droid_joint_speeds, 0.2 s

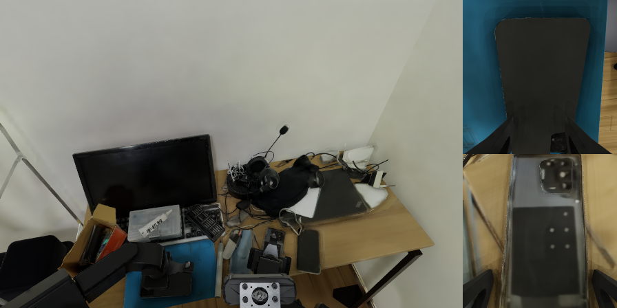R joints -11 9 53 -95 -3 -70 70, 364 -94 10, 52 -16 -84, -29 -96 0, 87. L joints 27 -52 -55 104 42 -44 -76, 292 253 45, 1 0 -100, -100 -3 -1, 45. Camera -24 31 946, 69 0 -72, -1 -100 -1

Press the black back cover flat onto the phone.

[0.00, 0.00, 0.00, 0.00, 0.00, 0.00, 0.00, 0.12, 0.00, 0.02, -0.01, -0.01, 0.02, 0.00, -0.02, 0.54]
